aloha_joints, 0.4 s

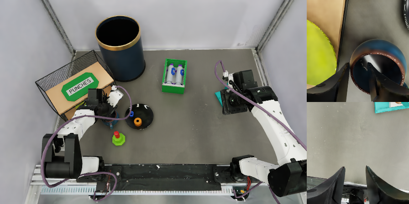R joints 10 67 64 -61 1 1, 237 -264 178, 42 8 -90, 17 -99 0, 37. L joints -2 75 37 -19 7 38, 291 302 49, 53 -13 -84, -60 -76 -25, 33. Camera -157 31 965, 48 3 -87, 1 -100 -3
[-0.038, 1.317, 0.639, -0.326, 0.120, 0.671, 0.38, 0.183, 1.163, 1.108, -1.063, 0.013, 0.009, 0.43]

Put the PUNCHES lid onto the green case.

[-0.044, 1.304, 0.642, -0.329, 0.118, 0.669, 0.39, 0.183, 1.163, 1.108, -1.063, 0.013, 0.009, 0.43]
